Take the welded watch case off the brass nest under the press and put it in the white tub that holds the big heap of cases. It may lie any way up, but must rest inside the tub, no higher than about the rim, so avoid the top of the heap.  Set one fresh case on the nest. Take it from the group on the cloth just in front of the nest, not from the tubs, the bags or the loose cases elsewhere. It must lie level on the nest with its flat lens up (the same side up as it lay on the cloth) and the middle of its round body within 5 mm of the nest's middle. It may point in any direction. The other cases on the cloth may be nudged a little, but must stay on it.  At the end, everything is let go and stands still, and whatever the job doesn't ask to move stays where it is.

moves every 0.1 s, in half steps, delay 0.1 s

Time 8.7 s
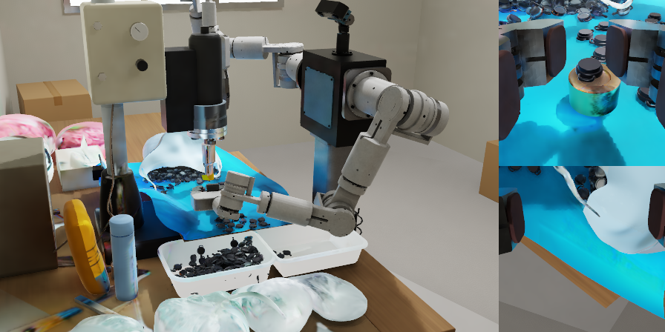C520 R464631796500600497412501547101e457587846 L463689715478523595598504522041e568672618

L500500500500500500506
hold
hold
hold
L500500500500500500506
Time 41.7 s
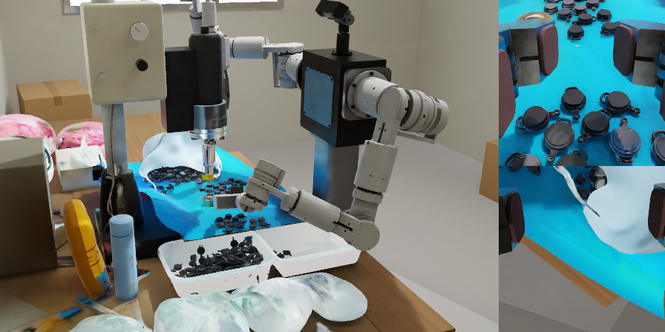C520 R464631796500600497412501547101e457587846 L487687693484536592599504516053e581673598

L530522593513502501500
L520522576511502500505
L509526556508500501500
L499530543506500500500
L498530532
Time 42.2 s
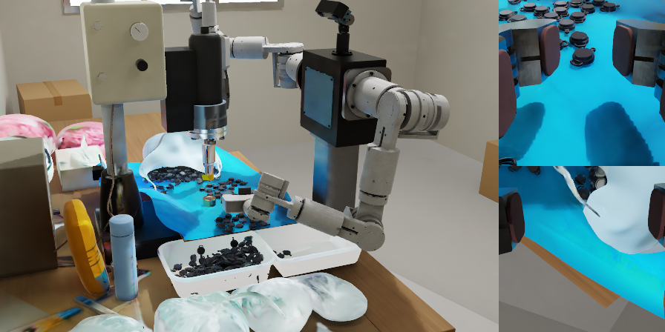C520 R464631796500600497412501547101e457587846 L492693713485526595599504515049e588680611

L497526523504500500505
L497514512
L499504502
hold
L500500500500500500507
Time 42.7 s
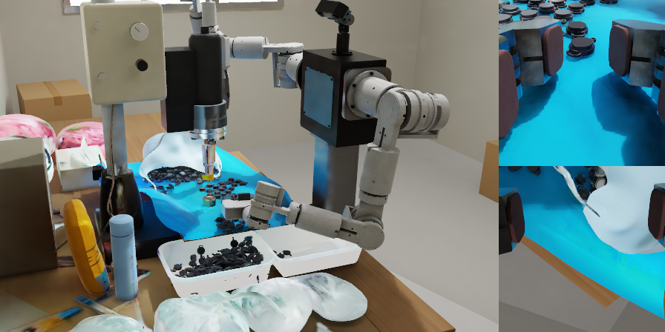C520 R464631796500600497412501547101e457587846 L492698717485524596599503515046e589681614

hold
hold
hold
L500500500500500500506
hold
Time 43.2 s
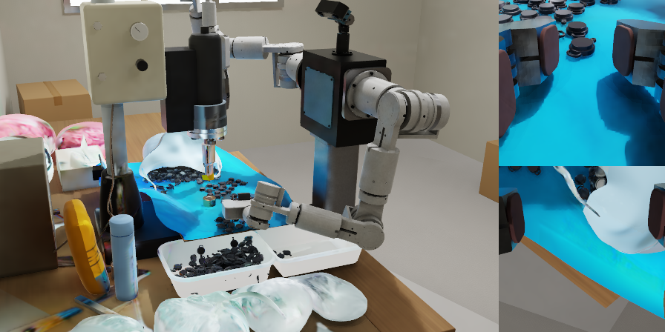C520 R464631796500600497412501547101e457587846 L492698717485524596599503515053e589681614

hold
hold
L500500500500500500506
hold
hold
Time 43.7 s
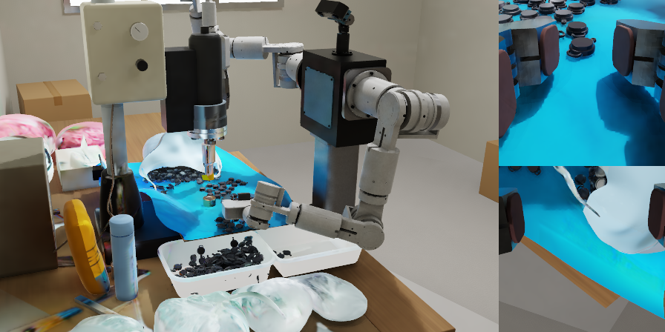C520 R464631796500600497412501547101e457587846 L492698717485524596599503515050e589681614

L500498500500500500505
hold
hold
hold
L500500500500500500506
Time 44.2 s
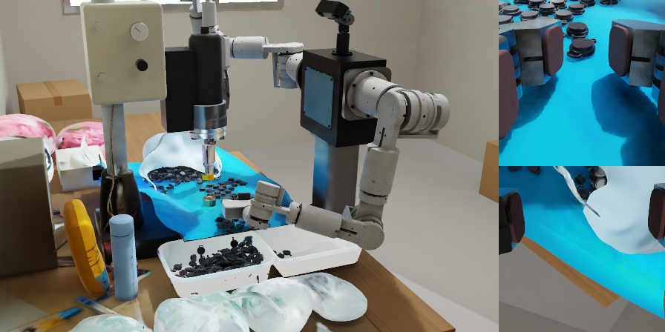C520 R464631796500600497412501547101e457587846 L492698717485524596599503515049e589681614

hold
hold
hold
L500500500500500500507
hold
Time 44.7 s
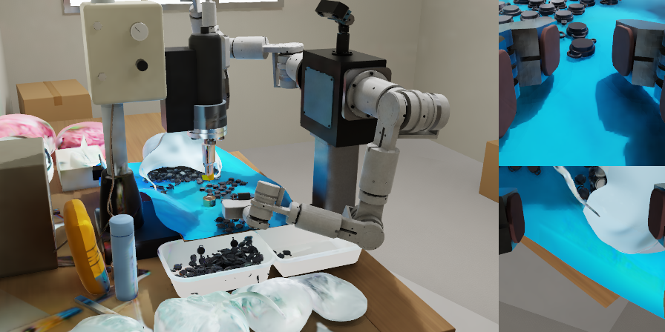C520 R464631796500600497412501547101e457587846 L492698717485524596599503515053e589681614

hold
hold
L500500500500500500506
hold
hold
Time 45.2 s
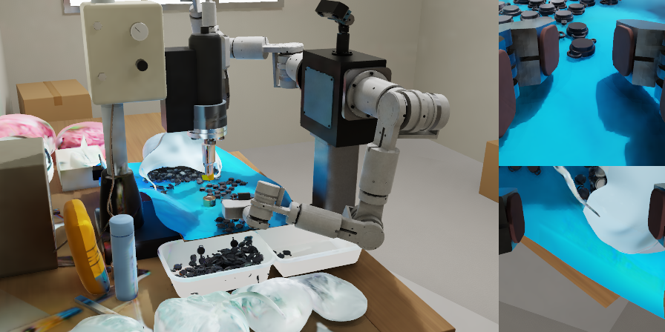C520 R464631796500600497412501547101e457587846 L492698717485524596599503515050e589681614

hold
L500500500500500500505
hold
hold
L500500500500500500506
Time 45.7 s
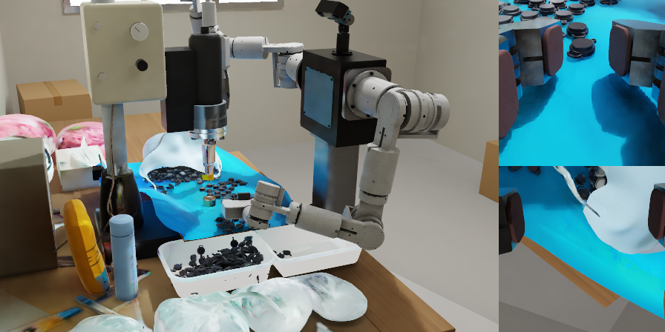C520 R464631796500600497412501547101e457587846 L492698717485524596599503515048e589681614

hold
hold
hold
L500500500500500500505
hold
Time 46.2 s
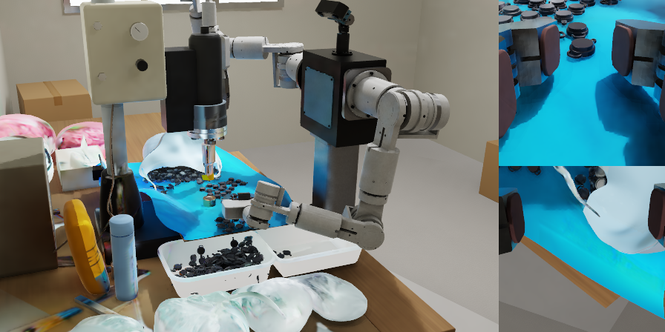C520 R464631796500600497412501547101e457587846 L492698717485524596599503515051e589681614

hold
hold
L500500500500500500507
hold
hold
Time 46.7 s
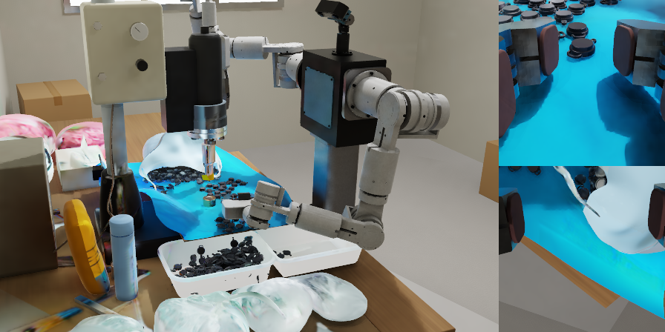C520 R464631796500600497412501547101e457587846 L492698717485524596599503515051e589681614

hold
L500500500500500500506
hold
hold
hold
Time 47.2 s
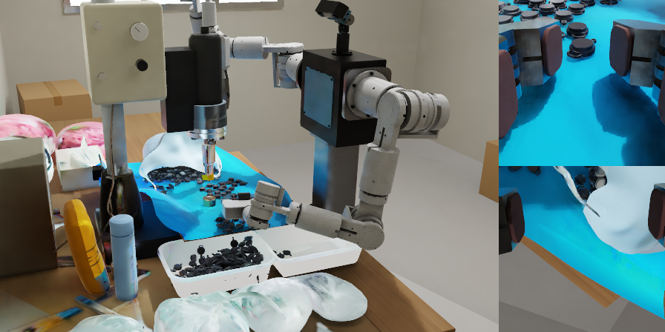C520 R464631796500600497412501547101e457587846 L492698717485524596599503515047e589681614

L500500500500500500507
hold
hold
L500500500500500500505
hold
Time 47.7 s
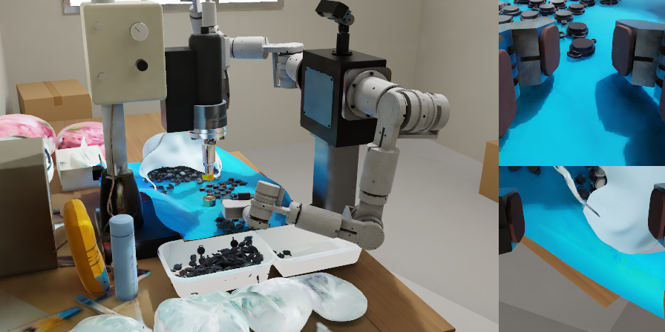C520 R464631796500600497412501547101e457587846 L492698717485524596599503515051e589681614

hold
hold
L500500500500500500507
hold
hold
